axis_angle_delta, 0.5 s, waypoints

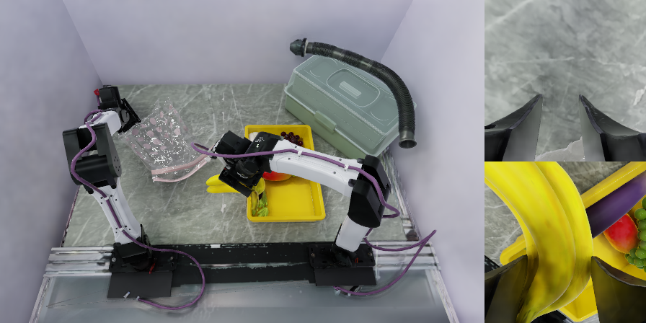R 197 -21 141, 29 16 -94, 83 -52 17, 66. L 489 412 54, 64 19 -74, 51 -83 22, 40. Camera -206 22 942, 51 -2 -86, -2 -100 1

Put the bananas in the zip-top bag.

right position: 1.3 5.3 1.6; rotation: 0.01 -0.60 -0.80 11.9; gripper: 2.5
left rotation: -0.49 0.12 -0.87 0.1; gripper: 4.0
